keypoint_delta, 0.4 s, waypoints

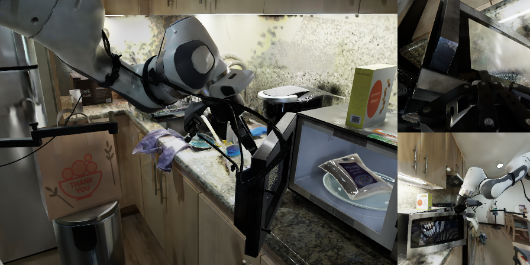R 136 308 681, 52 86 1, -2 0 100, 0. Camera 573, 0 35 94, 100 0 0

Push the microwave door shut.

R611507440521485537514485527
